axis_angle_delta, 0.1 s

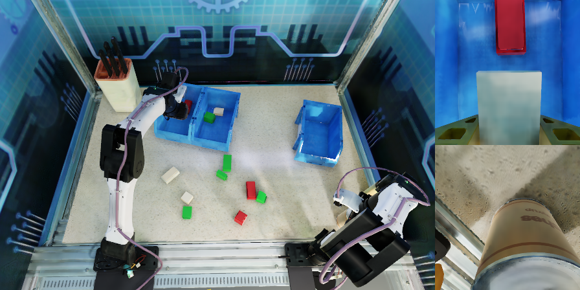R 95 -429 73, -2 3 -100, 79 -61 -3, 96. L 532 163 82, 43 -11 -89, -25 -97 0, 31. Camera -118 22 918, 51 -2 -86, -2 -100 1

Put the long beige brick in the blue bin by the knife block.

right position: 0.7 -0.8 -0.8; rotation: -0.73 -0.69 0.00 1.7; gripper: 9.7
left position: 0.6 -0.1 -5.8; rotation: 0.40 0.87 0.31 1.6; gripper: 0.0
